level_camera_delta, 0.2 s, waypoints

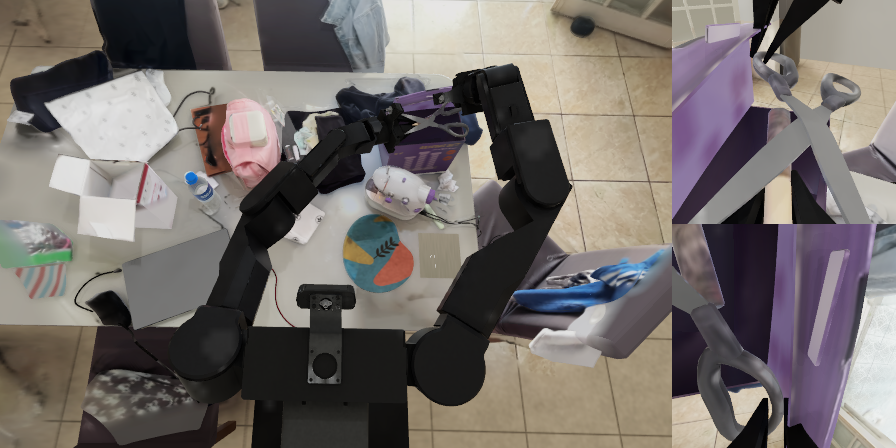R 319 890 657, -18 88 43, -21 -46 86, 9. L 213 933 602, 92 19 34, 35 0 -94, 15. Camera 1172, 0 95 32, 100 0 0

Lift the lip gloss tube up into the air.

R517497503499499504491 L494519504499499501495
